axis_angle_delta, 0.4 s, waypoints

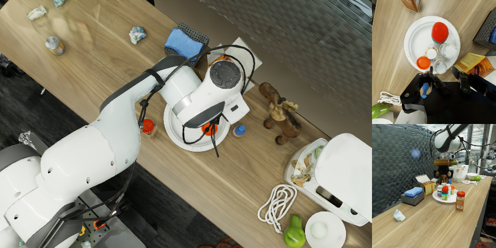R 683 -80 92, 1 -1 -100, 79 61 0, 59. Camera 451 -186 1212, 11 11 -99, 72 -69 0

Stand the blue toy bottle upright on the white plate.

position: 0.6 -7.4 6.4; rotation: 0.00 0.01 1.00 31.1; gripper: 5.0
